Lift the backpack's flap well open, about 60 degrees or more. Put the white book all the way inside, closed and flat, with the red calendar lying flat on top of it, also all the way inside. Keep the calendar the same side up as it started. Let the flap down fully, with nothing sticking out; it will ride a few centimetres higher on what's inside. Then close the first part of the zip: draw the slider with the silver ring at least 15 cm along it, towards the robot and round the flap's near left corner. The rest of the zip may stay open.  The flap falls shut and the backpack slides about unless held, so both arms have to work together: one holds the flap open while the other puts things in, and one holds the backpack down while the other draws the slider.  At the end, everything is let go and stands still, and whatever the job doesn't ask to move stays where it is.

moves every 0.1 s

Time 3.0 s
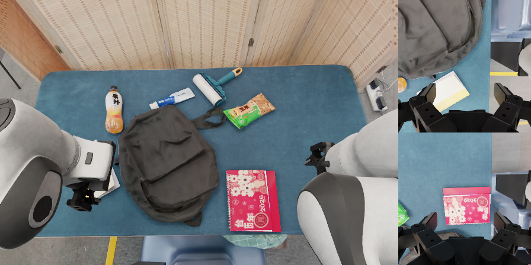C566 R564638276500600502493502400085e556556156 L437641278500600499497499400085e431556162

R496510505500493500500 L494508505497493497460
R492520511499487500500 L488516511495486494460
R488529515499481500500 L482523516492480492460
R485537517498478499500 L479528520491477490460
R485541517497477499500 L479530523490475490466
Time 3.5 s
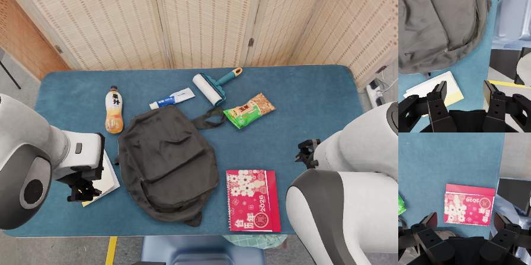C566 R561644280500600502510502400085e558554162 L432646281508600494513493401050e431553169

R486541517497476499500 L480531524489475490476
R487540517498476499500 L481530525489475490485
R488540518498476499500 L481530525489475490494
R488539517498476499500 L480530525490474490500
R488539517498476499500 L480530525490474490500
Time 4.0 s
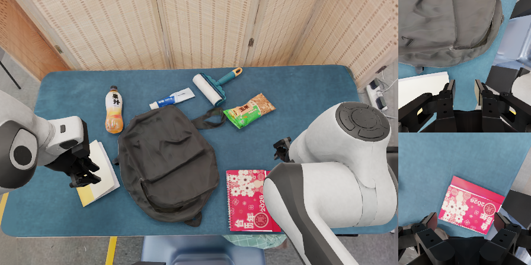C566 R555657287501600501537501407085e560550175 L425656287523596487539478411030e430548187

R488539516498475499500 L479530525490474491500
R488539517498475499500 L479530524490475491500
R488539517498476499500 L479531525490475491500
R488538518498476499500 L479531525490475491500
R488538519498476499500 L478532525490475491500
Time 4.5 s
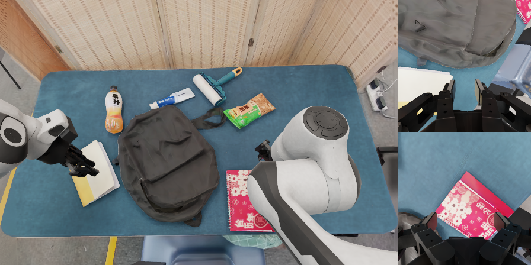C566 R550670292501600500563500422085e559548189 L417666294539591486560463429030e427548205

R488537520498476499500 L478533524490475491500
R489538520498476499500 L477533524490475491500
R489538520499476499500 L477533524489475490500
R488539520499476500500 L477532524489475490500
R488539520499476500500 L478532523489475490500
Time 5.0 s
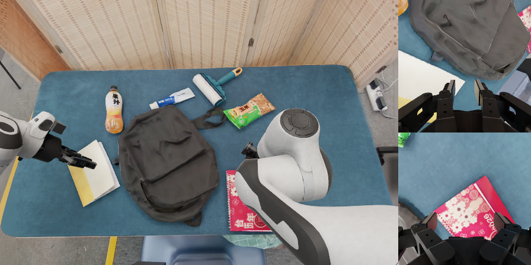C566 R546682298502600501582499443085e557549205 L409677301553585492573450454030e423552222

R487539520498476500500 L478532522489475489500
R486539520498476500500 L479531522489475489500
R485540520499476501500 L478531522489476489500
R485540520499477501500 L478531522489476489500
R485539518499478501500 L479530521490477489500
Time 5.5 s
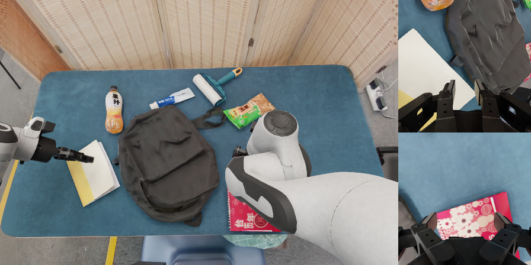C566 R542694304502600501595498470085e554552219 L401688308563577501576438483030e417559237

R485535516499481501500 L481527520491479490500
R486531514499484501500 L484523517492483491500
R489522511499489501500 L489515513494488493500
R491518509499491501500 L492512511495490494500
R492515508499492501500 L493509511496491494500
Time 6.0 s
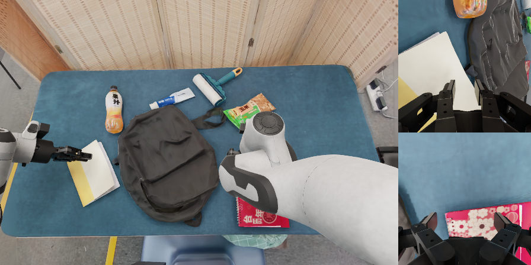C566 R539702307502600500599498487085e551556229 L396695312568573508573432500030e412566245

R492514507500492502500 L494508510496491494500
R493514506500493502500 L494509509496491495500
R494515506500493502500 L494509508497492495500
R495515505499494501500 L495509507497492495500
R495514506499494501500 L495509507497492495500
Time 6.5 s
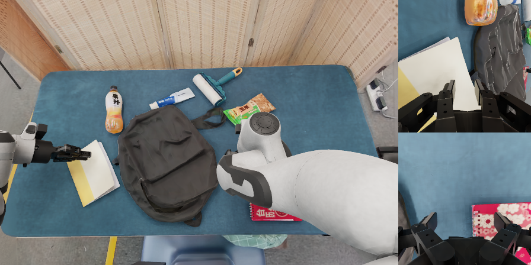C566 R538706309502600500600498495085e550558232 L393698314570571512570429508030e410568247

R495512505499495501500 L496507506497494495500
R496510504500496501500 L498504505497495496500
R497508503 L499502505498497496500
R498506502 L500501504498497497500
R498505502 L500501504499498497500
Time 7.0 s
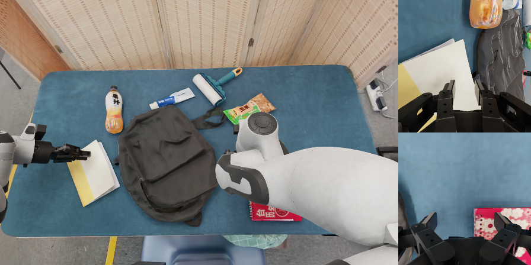C566 R537707309501600501600499498085e550559234 L393699315570570513569428511030e409570248

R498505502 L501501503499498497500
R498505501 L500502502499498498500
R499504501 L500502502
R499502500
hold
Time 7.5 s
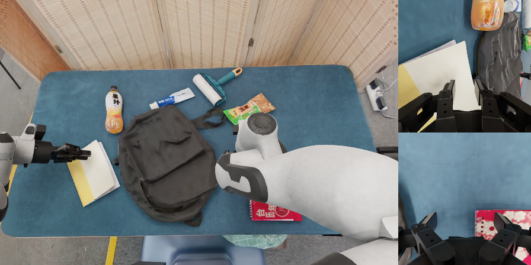C566 R537709310501600500600499499085e550560235 L392700316572568513567427513030e408571249

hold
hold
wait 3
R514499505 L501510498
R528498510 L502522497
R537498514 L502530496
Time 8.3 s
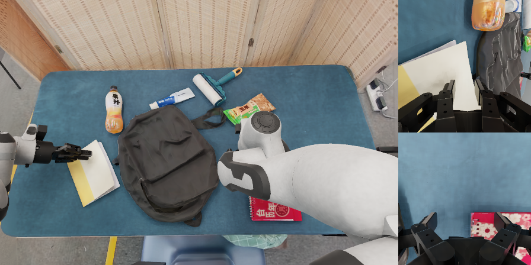C566 R540708311500600501600500499085e551560236 L393701315572568513566426514030e408572250

R544500516 L500531496
R546502517 L498529498
R543504516 L497523500502502502500
R529512510 L496517502503502502500
R515519505 L496514503503502502500
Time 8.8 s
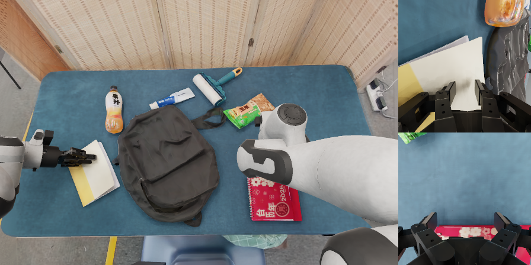C566 R555708317500600502600500499085e556562239 L394708314573567513565426515030e406575253

R504521498497499500500 L497512488503502502500
R499519495 L497511472503502503500
R498514496 L497510469502501503500
R498508492 L498510455501501503500
R499503487 L499510445501501503500
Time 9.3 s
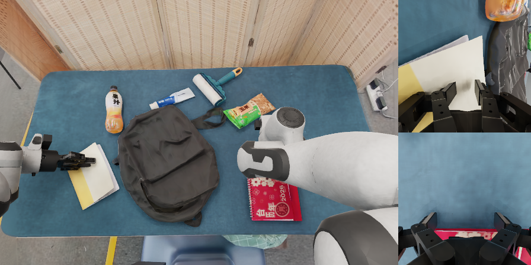C566 R556714316500600500600500499085e557564242 L394709310574566515564425514030e405575252

R499501486 L500510447501502504500
R499500476500498499500 L502510442500502504500
R499498467500496499500 L503510439500503505500
R499496468500496499500 L503510445499504505500
R500494462500495499500 L504510441499504505500
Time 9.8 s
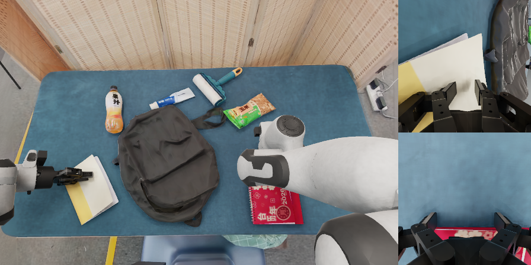C566 R556716310500600500600500502085e557563241 L394709297574565517563424514030e405570247

R500493458500494499500 L504510437499504505500
R501493461500495499500 L503510443499505505500
R501493458500495499500 L503510439499505505500
R502493458500495499500 L503510439499505505500
R503493461500495499500 L503510443499505504500
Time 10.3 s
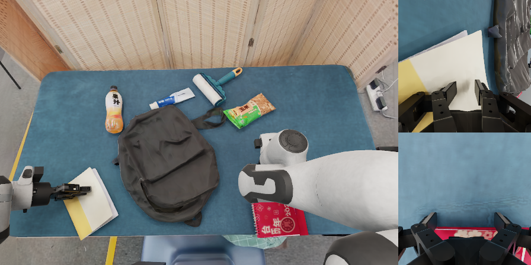C566 R556716300500600500600500507085e557560237 L394709283574565518564424514030e405567242

R503493464500495499500 L504510445498505504500
R503493467500495499500 L504509450498505504500
R503493472500495500500 L504509454498505505500
R503493475500496500500 L503509458499505505500
R503493478500497499500 L503509461499505505500
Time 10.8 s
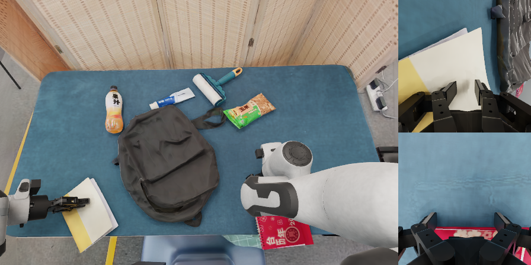C566 R556716292500600500599500511085e558558233 L395709274574565518564424515030e405564239

R502493481 L503509464499505504500
R501493482501497499500 L502509466499506504500
R502493483501497499500 L502509471499506504500
R502493482501497499500 L502509474499506504500
R502493482 L502509476499505504500
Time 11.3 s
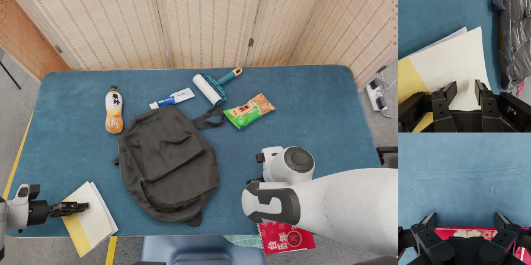C566 R557715288500600500599500512085e558557232 L395709270574565518564424515030e404564237

R502494484 L502509477498505504500
R502494487 L502509477498505504500
R502494489 L502509477499505504500
R502494491 L501509479499504504500
R502494492 L501509481499504503500
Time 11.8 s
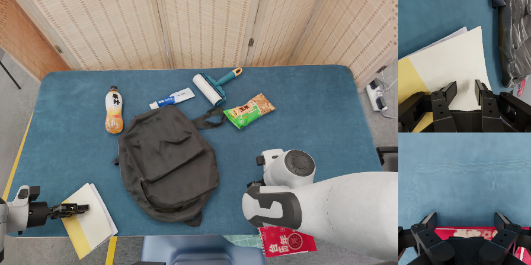C566 R557715286500600500599500514085e558557231 L396709269573566517565425514030e405563237

R502494493 L501509483498504503500
R501495495 L501509484498504503500
R501497497 L501509484498504503500
L501509484498504503500
L501509484498504503500
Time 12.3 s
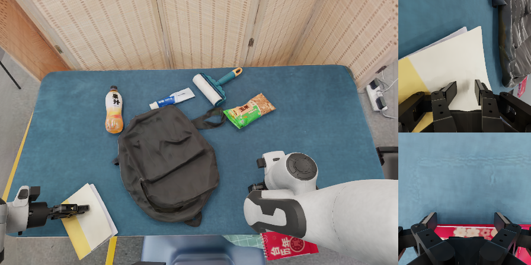C566 R557713285501600501599499515085e558555228 L396709269573566517565425514030e405563237

L501509484498504503500
R500502501 L501509484498504503500
R500502501 L501509485498504503500
R500502501 L501509485498503503500
R499502501 L501509485498503503500
R499502501 L501509485498503503500
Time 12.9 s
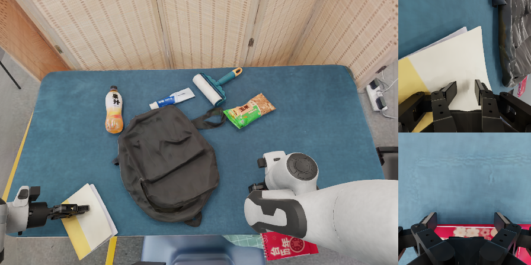C566 R557713285501600501599499514085e558555228 L396709269573566517565425514030e405563237

R499502501 L501509485498503503500
R499502501 L501509485498503503500
R499502501 L501509485498503503500
R499502501 L501509485498503503500
R499498504 L500500488498503503500
R498494507 L500491490498503503500
